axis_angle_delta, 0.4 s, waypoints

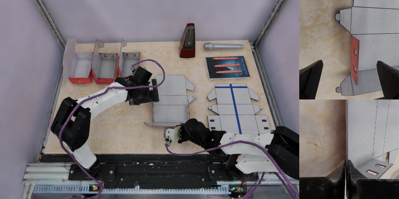R 206 -99 44, 57 52 -64, 76 -2 65, 2. L 314 63 97, 43 -22 -87, 2 -97 26, 89. Camera -165 19 969, 49 3 -87, 0 -100 -4

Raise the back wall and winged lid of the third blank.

right position: -1.0 -1.4 0.3; rotation: -0.01 1.00 0.08 22.5; gripper: 0.0
left position: 3.0 -1.0 1.3; rotation: -0.98 0.09 -0.19 22.4
